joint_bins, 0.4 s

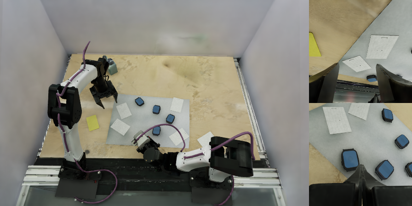R joints 83 88 27 35 44 -1, 157 20 81, 76 55 -33, 64 -70 31, 0. L joints -8 116 93 -69 4 -40, 344 223 78, -5 -7 -100, 54 -84 3, 65. Camera -156 -34 966, 50 1 -86, 6 -100 2

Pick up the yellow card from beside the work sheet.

126 128 128 127 126 127 0 152 108 97 133 129 165 192
